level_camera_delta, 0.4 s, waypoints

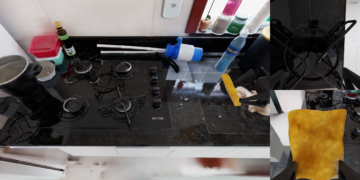R 334 364 251, -90 44 -2, -3 -1 100, 61. L -480 491 207, 16 99 -2, -7 -1 -100, 89. Base. Head 0 54. Camera 566, 0 81 59, 100 0 0

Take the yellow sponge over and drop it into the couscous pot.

R393499494500502523459 L612438503498497446501 B500500500
